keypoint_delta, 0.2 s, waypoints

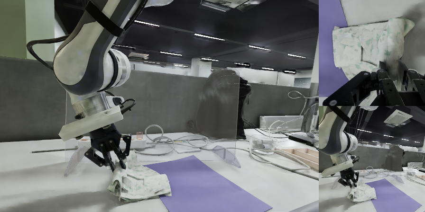R -100 235 431, 40 92 4, -91 40 -14, 24. Camera 291, 1 10 99, 100 -6 0

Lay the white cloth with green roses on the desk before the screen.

R487509496486505504530487511
